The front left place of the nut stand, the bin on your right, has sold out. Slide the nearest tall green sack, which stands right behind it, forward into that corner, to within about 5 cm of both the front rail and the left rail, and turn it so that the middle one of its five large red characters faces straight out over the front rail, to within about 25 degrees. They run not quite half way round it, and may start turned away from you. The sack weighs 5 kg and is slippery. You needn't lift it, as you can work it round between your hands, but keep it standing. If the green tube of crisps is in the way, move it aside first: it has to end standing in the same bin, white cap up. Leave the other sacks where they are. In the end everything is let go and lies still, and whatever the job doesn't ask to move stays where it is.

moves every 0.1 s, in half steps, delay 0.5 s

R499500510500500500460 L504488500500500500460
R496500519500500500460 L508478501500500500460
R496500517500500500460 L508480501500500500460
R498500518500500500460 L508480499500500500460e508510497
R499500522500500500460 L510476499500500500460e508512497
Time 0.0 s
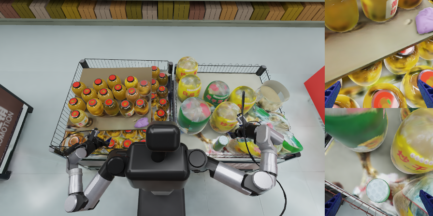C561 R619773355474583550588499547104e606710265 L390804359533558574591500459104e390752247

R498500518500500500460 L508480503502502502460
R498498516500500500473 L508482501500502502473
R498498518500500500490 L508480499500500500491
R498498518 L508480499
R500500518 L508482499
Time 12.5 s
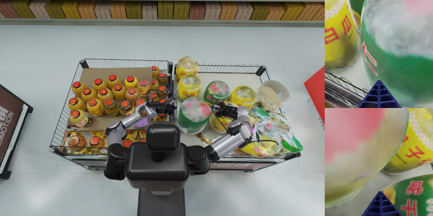C561 R598807418445562557528449582000e603724330 L530806417579549537542500409000e423769352

R496500498 L511514507
R498500500 L509512507502498498500
R498500500 L509512507
R496500500 L509514505500500496500
L504510504
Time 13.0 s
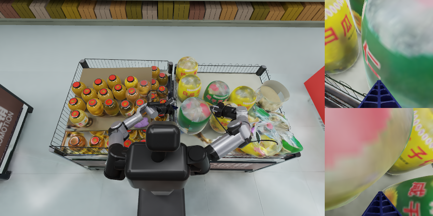C561 R596809418446562557528449582000e603725330 L532811419580547537542500409000e426770352

R498500498 L506508503
L510506503
R498498500 L510506503
R498498500 L508506503502500498500
L506504501
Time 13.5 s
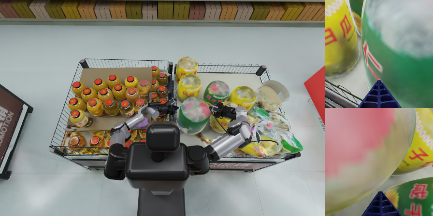C561 R595809418445562557528450582000e603724330 L534814421581545537542500409000e429772351

L506502499
R500500498 L508502499
L510500497
R498500498 L510500497
L508498499
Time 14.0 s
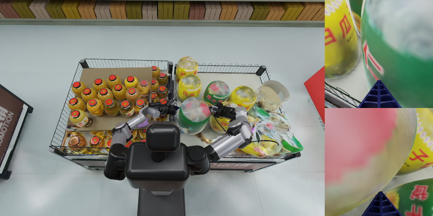C561 R594809418445561557528450582000e604724330 L536815422581544538542501409000e432772351

R498500498 L508498499
R498500498 L508498497e499490506
R496502498 L508498497e499490508
R496502498 L509498495
L509498495
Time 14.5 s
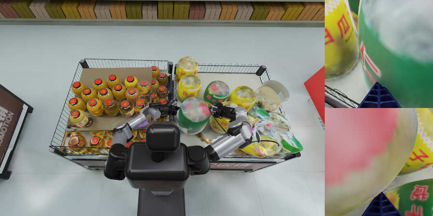C561 R594809418446562557528449581000e604723329 L537816421581544538542500409000e433772351

R498500498 L511496493
L513496492
R498500498 L515496490
R498500498 L517494490
L519494488
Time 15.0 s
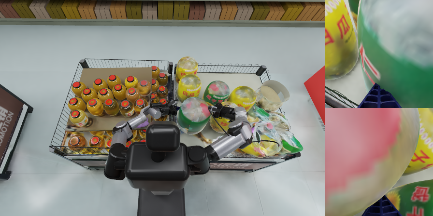C561 R593809418446562557528449582000e604723329 L538816422581545538543500410000e433771352

L517494488
L517494488
L517494488
L517494488
L517494488
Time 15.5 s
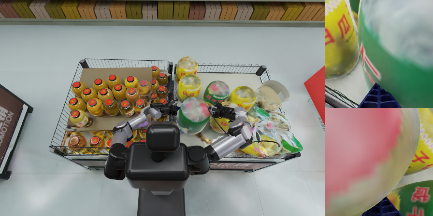C561 R593809417446562557528449581000e604722329 L538816422580545539543501410000e433771352

L517494488
L517494488
L517494488
L517494488
L517494488
L517494488
L517494488
L517494488
R486500500 L519492488
R474500499 L521490488
R473502493 L522492483
R474506487 L524492481
R474506485498496504500 L523492477
R474504485499496506500 L523492475500504496500
R474504483499494506500 L523492473500504496500
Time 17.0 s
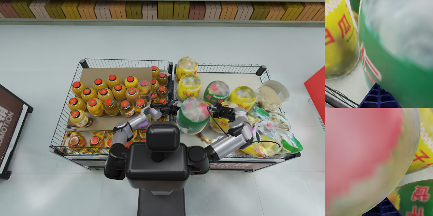C561 R593809417447562558528449581000e604722328 L538816422580545539543501410000e434771352

R476504481496494504500 L523492471500506496500
R476504481496496504500 L525492469498506496500e498496504
R476504481496496504500 L523492471498504496500e498494504
R476504483496494504500 L525492471500506498500
R476502483496494504500 L525492469500508498500
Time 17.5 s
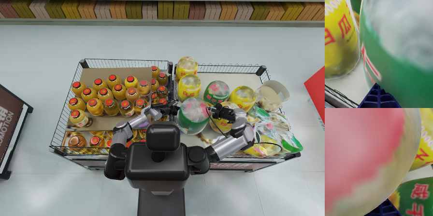C561 R593809416449562559529447580000e605720326 L538816422580545540544502410000e433771352

R478502482495496507500 L525492469498508498500
R478502482495496507500 L524492467498506498500
R478502482496494504500 L524492467498506498500
R478502482496494504500 L526492467498506498500
R478502482495496505500 L525492469498506498500
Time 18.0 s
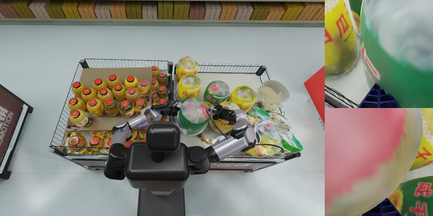C561 R593809413449563559529448581000e606719324 L538816420580545540544501410000e432771352

R478502482495496505500 L524492467498508498500
R478502482496496504500 L524492467498506498500
R478502482496496504500 L524492467498506498500
R478502484495496505500 L524492467498508498500
R478500484495496505500 L524492467498506498500
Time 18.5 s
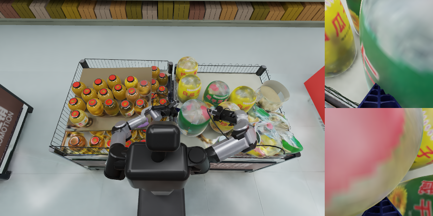C561 R593809411448564557530450582000e607718323 L539816418579547539543502410000e431771352

R478500484496496504500 L524492467498506498500
R478500484497496506500 L524492467498508496500
R478500486497496506500 L524492467496506496500
R478500484495496505500 L526492465496506498500
R478500484495494505500 L526492465498508498500
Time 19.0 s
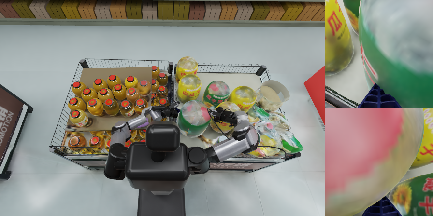C561 R594809407449565556530453583000e607717321 L539816416579548538542502409000e431771352

R478500486496494504500 L524492465498506498500
R479500488496496504500 L524492467498506496500
R479500488496496504500 L527492469498506496500e502496504
R479500488496496504500 L527490469498506496500e502494504
R479500488497496506500 L526490467500508498500
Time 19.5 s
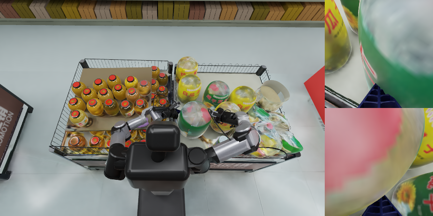C561 R594809405448566554531455584000e608716320 L539816414579550537541502409000e430771352

R479500488497496506500 L526490467498508496500
R479500488496496504500 L526490467498508496500
R479500488496496504500 L526490467498506496500
R477500489496496504500 L526490467498506496500
R477500489496496504500 L526490467498506496500
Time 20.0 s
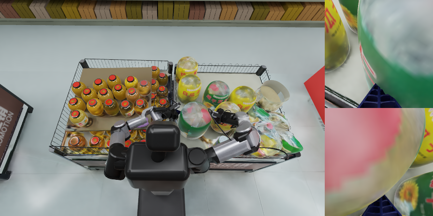C561 R594809403448567553531457585000e608715319 L539817412578551536541502409000e430770352

R477500489497496506500 L526490467498506496500
R477500489497496506500 L526490465498508496500
R476498487497496506500 L526490465498508496500
R477498489496496504500 L526490467498506496500
R477500493498496504500 L525490471498506496500
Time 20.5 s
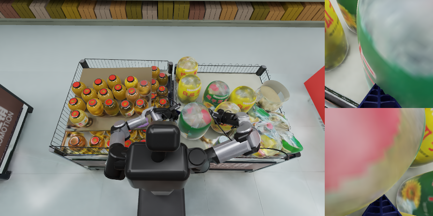C561 R594810401448568552531458585000e608715318 L539817410578552535540503408000e429770352

R475500497498496504500 L525490473497506494500
R475500497499496506500 L525490473497506494500
R477498497498494504500 L525490473497506494500
R477498497498494504500 L525490475497506494500
R475498497498496504500 L525490475497504494500
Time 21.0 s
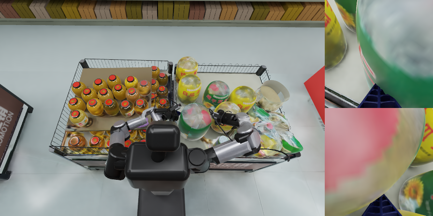C561 R594810400448568552532459586000e608714317 L539817409578553535539503408000e429770352

R475498497499496506500 L525490475497504494500
R475498497499496506500 L525490475498506496500
R477498497499496506500 L525490475498506496500
R477498497498494504500 L525490475498506496500
R475498497498494504500 L525490475497506494500
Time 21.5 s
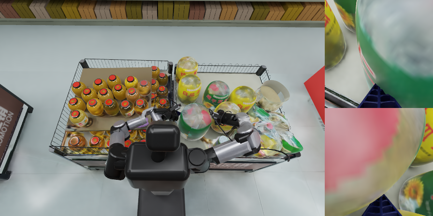C561 R594810400448568551531459586000e608714317 L539817409578553534539502408000e429770352

R475498497498496504500 L525490475497506494500
R475498497499496506500 L525490475499504494500
R475498497499496506500 L525490475499504494500
R475498497498496504500 L525490475497506494500
R475498497498494504500 L525490475498506496500
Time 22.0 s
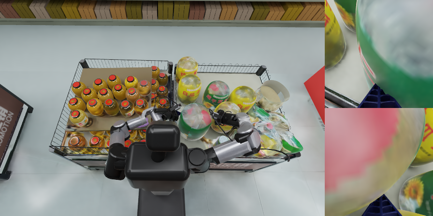C561 R594810400448568551532459586000e608714317 L539817409578553534539503408000e429770352

R475498497501494506500 L525490475498504496500
R475498497499496506500 L525490475498506496500
R475498497499496506500 L525490475497506494500
R475498497498494504500 L525490475497506494500
R475498497498496504500 L525490475499504494500
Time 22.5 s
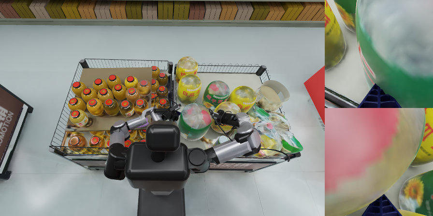C561 R594810400448569552532459586000e608714317 L539817409578553534539502408000e429770352

R475498497498496504500 L525490475499504494500
R476498499499496506500 L525490475497506494500
R476498499499496506500 L525490475497506494500
R475498497498494504500 L525490475497506494500
R476498499498494504500 L525490475498506496500
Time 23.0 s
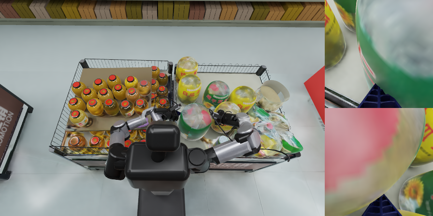C561 R594810400448568552532459586000e608714317 L539817409578553534539502408000e429770352

R476498499498496504500 L525490475498504496500
R476498499499496506500 L525490477497504494500
R476498499501496506500 L525490477499506494500
R475498497500496504500 L525490475497506494500
R475498497498496504500 L525490475497504494500
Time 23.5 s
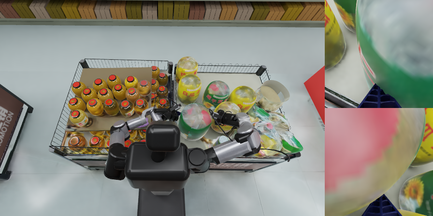C561 R594810400448568552532459586000e608714317 L539817409578553534539502408000e429770352

R475498497499496506500 L525490475497504494500
R475498497499494506500 L525490475500506496500
R475498497498494504500 L525490475500506496500
R475498497498494504500 L525490475497506494500
R476498499499496506500 L525490475497506494500
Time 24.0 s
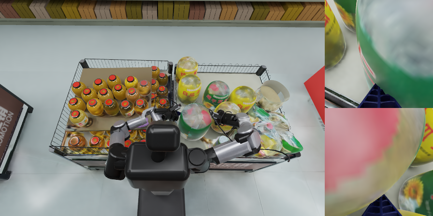C561 R594810400449568552532459585000e609714317 L539817409578553534539502408000e429770352

R476498499499496506500 L525490475497506494500
R475498497498496504500 L525490475498506496500
R475498497498496504500 L525490475498504496500
R476498499498496504500 L525490475497504494500
R476498499499494506500 L525490475499506494500
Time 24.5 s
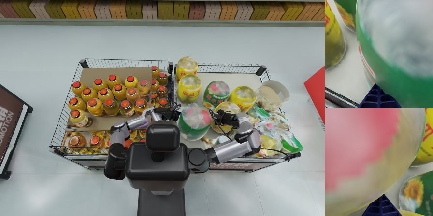C561 R594810400448568552531459586000e608714317 L539817409578553534539503408000e429770352

R475498497499494506500 L525490475499506494500
R475498497498496504500 L525490475497506494500
R476498499 L525490475497504494500
R476498499500496504500 L525490475497504494500
R475498497501496506500 L525490475498506496500
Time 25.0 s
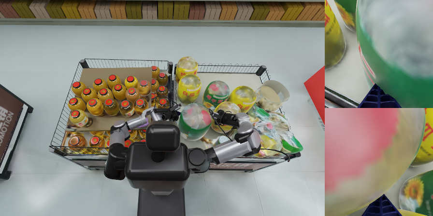C561 R594810400448568552532459586000e608714317 L539817409578553534539503408000e429770352

R475498497499496506500 L525490475498506496500
R475498497499496506500 L525490475497506494500
R475498497498494504500 L525490477497506494500
R475498497498494504500 L525490477497504494500
R475498497499496506500 L525490475500504496500
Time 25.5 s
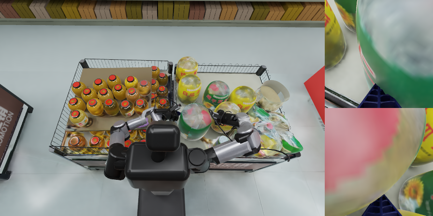C561 R594810400448568552531459586000e608714317 L539817409578553535539503408000e429770352

R475498497499496506500 L525490475500506496500
R475498497498496504500 L525490475497506494500
R475498497498494504500 L525490475497506494500
R475498497499494506500 L525490475497506494500
R475498497499496506500 L525490475497504494500
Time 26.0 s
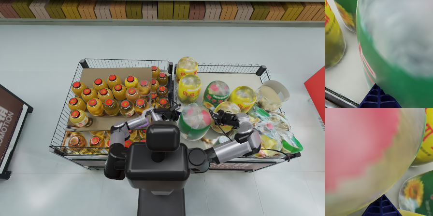C561 R594810400448568552531459586000e609714317 L539817409578553534539502408000e429770352

R475498497498496504500 L525490475497504494500
R475498497498496504500 L525488475500506496500
R476498499499496506500 L525488475500506496500
R475498497499496506500 L525490475497506494500
R475498497498494504500 L525490475497506494500
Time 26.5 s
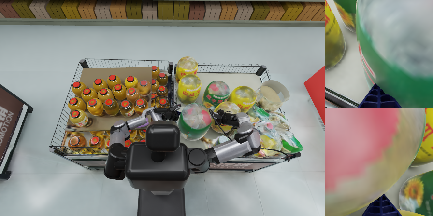C561 R594810400448568552532459586000e608714317 L539817409578553534539502408000e429770352

R475498497498494504500 L525490477497504494500
R476498499499496506500 L525490477498504496500
R477500495499496506500 L523490477500506496500
R477504491498494504500 L524488479500506496500
R477502489498494504500 L523488477497506494500
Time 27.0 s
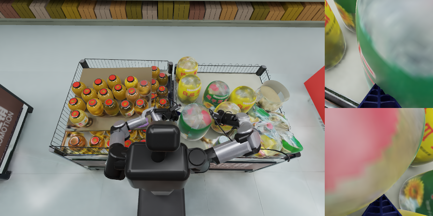C561 R594810400448568552532459586000e608714317 L539817409578553534539503408000e429770352

R476502485498496504500 L523488473497504494500
R478502482498496504500 L525488471499504494500
R478502482498496504500 L525488469499506494500
R478502482498494504500 L525488469497506494500
R478502480498494504500 L524490467498504496500
